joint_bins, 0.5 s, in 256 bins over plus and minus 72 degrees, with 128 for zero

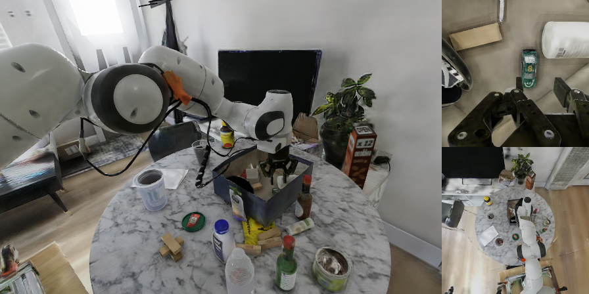R joints -4 64 -11 -60 11 127 124, 767 -150 83, 3 -3 -100, 64 -76 4, 46. Camera 158 -406 587, 66 58 -47, 62 -78 -8

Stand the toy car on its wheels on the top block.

128 128 128 127 128 128 128 131
